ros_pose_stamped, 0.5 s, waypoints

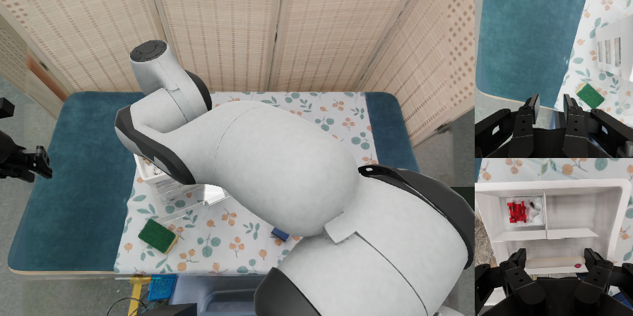R 528 111 220, -1 -2 -100, 30 -95 1, 73. L 390 415 356, 0 0 -100, 17 -99 0, 32. Camera 151 -25 872, 43 -1 -90, -6 -100 -1
right_pose: {position: {x: 0.5285, y: 0.1115, z: 0.2201}, orientation: {x: 0.989, y: 0.151, z: -0.007, w: 0.007}}
right_gripper: {position: 0.0728}
left_pose: {position: {x: 0.3902, y: 0.4149, z: 0.3559}, orientation: {x: 0.996, y: 0.085, z: -0.002, w: 0.001}}
left_gripper: {position: 0.0317}

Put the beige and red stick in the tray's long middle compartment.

right_pose: {position: {x: 0.5336, y: 0.1164, z: 0.2144}, orientation: {x: 0.989, y: 0.145, z: -0.002, w: 0.000}}
right_gripper: {position: 0.0850}
left_gripper: {position: 0.0319}
